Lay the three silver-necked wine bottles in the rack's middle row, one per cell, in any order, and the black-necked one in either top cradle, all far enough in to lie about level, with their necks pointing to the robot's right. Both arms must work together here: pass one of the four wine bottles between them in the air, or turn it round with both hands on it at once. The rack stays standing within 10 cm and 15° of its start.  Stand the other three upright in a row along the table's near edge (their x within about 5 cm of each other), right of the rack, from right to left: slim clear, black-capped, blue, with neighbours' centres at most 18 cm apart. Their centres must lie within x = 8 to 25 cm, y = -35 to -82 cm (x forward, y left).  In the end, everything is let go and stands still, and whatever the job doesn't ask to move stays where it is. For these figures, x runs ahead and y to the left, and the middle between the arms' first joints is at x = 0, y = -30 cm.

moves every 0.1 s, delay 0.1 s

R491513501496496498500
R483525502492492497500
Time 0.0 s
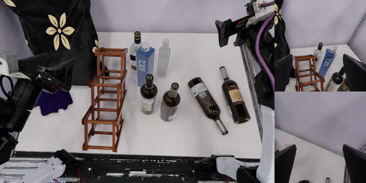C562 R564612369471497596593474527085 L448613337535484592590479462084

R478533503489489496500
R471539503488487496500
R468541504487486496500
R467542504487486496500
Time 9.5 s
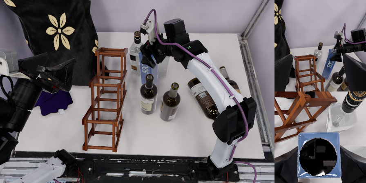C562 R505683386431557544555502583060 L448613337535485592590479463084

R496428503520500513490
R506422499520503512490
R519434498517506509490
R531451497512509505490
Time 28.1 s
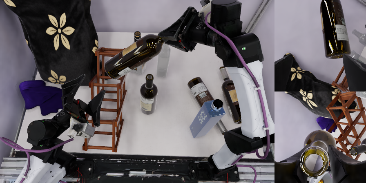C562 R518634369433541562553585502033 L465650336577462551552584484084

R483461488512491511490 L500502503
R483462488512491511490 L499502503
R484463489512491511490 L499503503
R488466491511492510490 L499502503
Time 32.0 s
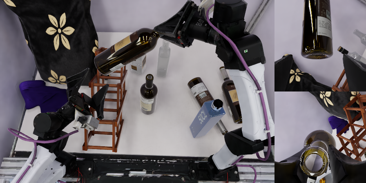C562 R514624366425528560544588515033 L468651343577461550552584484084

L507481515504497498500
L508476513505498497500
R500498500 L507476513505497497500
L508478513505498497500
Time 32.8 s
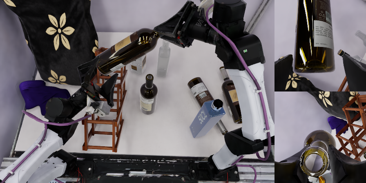C562 R514625367425528560545588514033 L475650352577463551551584484084

R499498499 L507483512503499498500
R499498499 L505485510503499498500
R499498499 L505485507502499498500
R499498499 L505486505
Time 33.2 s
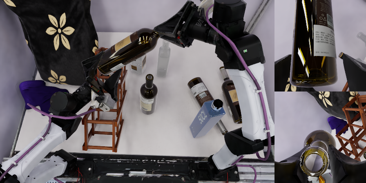C562 R514625367425528560545588514033 L478648356577463552551584484084

R499498499 L506487506502500498500
R500498499 L505489507501500499500
R500498499 L504491505
R500498499 L503492503500501499500
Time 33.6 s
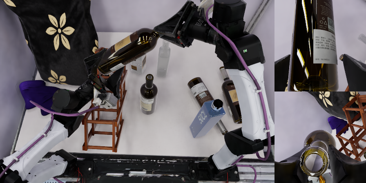C562 R514625367425528560545588514033 L480647358577462551552584484084

R500498499 L502493501
R500498499 L502493501
R500498499 L502493500
R500498499 L502493501
R500498499 L502493500
L501494500
L501496500500501500460
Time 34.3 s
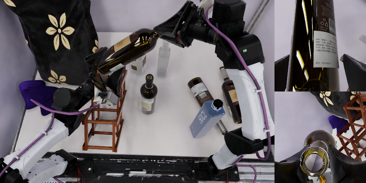C562 R513624366424528559544589515033 L481646358577462551552584485084

L500498500500501500460
L501500500499501500460
L501501500499501500460
L501502499499501500460
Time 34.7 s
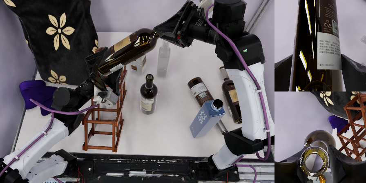C562 R513624366424528559544589515033 L481645358577461551553584485074

L501502500499501500460
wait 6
R501506502499501499490 L499493497502500499490
R501512503497501497490 L496484494505500497490
R502518504496501495490 L494476491508499495490
R502524505494501494490 L491468489511499494490
R503527505494501493540 L491464487513499493490
R503529506493501492540 L489460486514498492490
R503532506492502492540 L489457483515499492490
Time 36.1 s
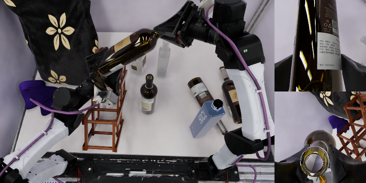C562 R513624367424527560544589515051 L481645358577462550552584483074

R504538505490501490508 L485451483518496491490
R513540492488499489500 L484449483519495490490
R521540479486496489500 L484449483519495490490
R522540478485496489500 L483449484519495490490
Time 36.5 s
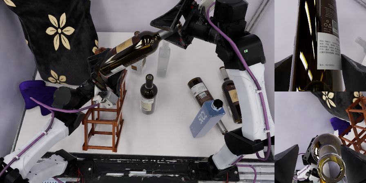C562 R513622367424525560542589517076 L482647358579463550552583480074

R530535470486496489500 L482449484519495490490
R534531465486496490500 L482449484520494490490
R532532468486496490500 L483449484520494491490
R535532468489498488500 L481446484520494490490
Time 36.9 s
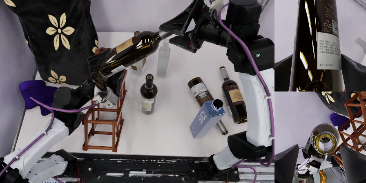C562 R521621361424527559543589515076 L482646358579463549552583480074

R535531468491499486500 L478444485520493490490
R526544476494499478500 L472440484519491489490
R516555483496499472500 L469440485517489490490
R503568486496497467484 L466442487515488490490
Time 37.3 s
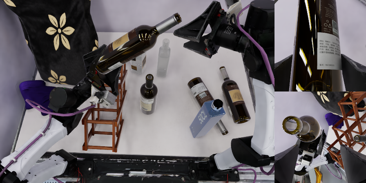C562 R529620356427529561549586518076 L480637356576456548555582489074

R497577488495496463484 L465446489513487491490
R496582488493495461487 L467455491511487492490
R499583489493495460500 L471463493508487494490
R503583490493495459500 L473468495507488495490
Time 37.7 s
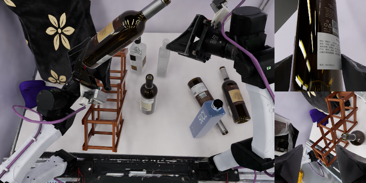C562 R524629353431540561564572526060 L473623352568445547562579502074

R508573492492497466500 L479478498505490496490
R510573492492496465500 L478477498505490496490
R509574492492496464500 L477476496505489495490
R505578489493494461500 L475471494505489495490
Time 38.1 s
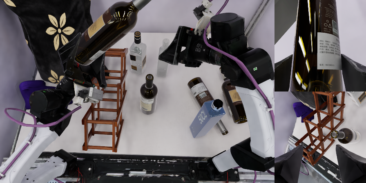C562 R520638352438550560576557531059 L469616351564442549563577508074

R508571490491495465500 L477475494505490495490
R510573492492495464500 L476472492506490495490
R511573494493495462500 L475472492506490495490
R507579490494493459500 L475471493506489496490
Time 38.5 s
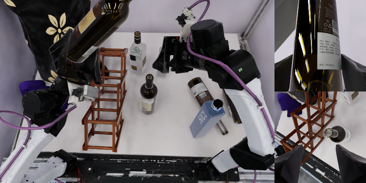C562 R517646351445558560583542536059 L465610349560438551565575514074

R505579490494492458500 L473470492506488495490
R512569493494494463500 L478478494505490496490
R514563496495495465500 L480480494505491496490
R516558495495495467500 L481483496504491497490
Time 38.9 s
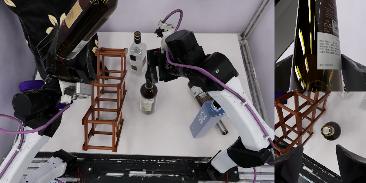C562 R511657350453567558587525542059 L460602347555434552566572521074

R514557493495495468500 L483484498503491497490
R515554492494495471500 L485487499503492498490
R518552493493496473500 L487490499503493498490
R520549493492496475500 L489493500502494498490
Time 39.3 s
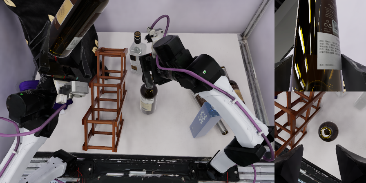C562 R509662350459570558588515544059 L457598345551432553566570526074

R520548491491496477500 L490495500502495498490
R518549490490496477500 L490494500502495498490
R518551489489496477500 L490493499502495498490
R518549488489496477500 L490492498503495498490
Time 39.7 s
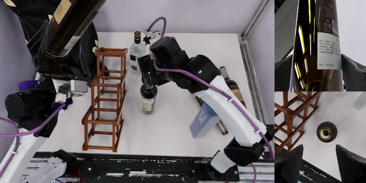C562 R509664351461572558589513545059 L456597346551432554566570526074

R519548488490496478500 L490493498503495498490
R520545488490496478500 L491494499503495498490
R521542488491496479500 L491495499502496499490
R522539488491496479500 L492495499502496499490
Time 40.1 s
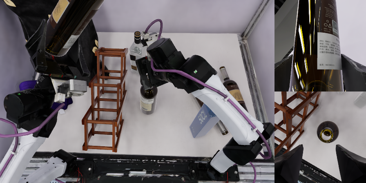C562 R508667351461573556589512545059 L456596345550432554566570527074

R522539487491496479500 L492496499502496499490
R523539487491496479500 L493496498503497499490
R522536487491497480500 L494496499503497498490
R521529488492498483500 L495497499502498498490
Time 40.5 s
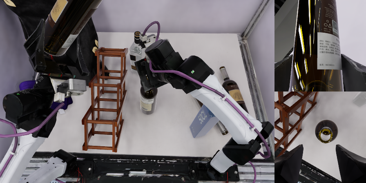C562 R508671351465576554588508546059 L455596345549432555566570529074

R518518489494499488500 L497497498
R515510489495499492500 L499498498
R511505491496500495500 L500499498
R508502493497500498500
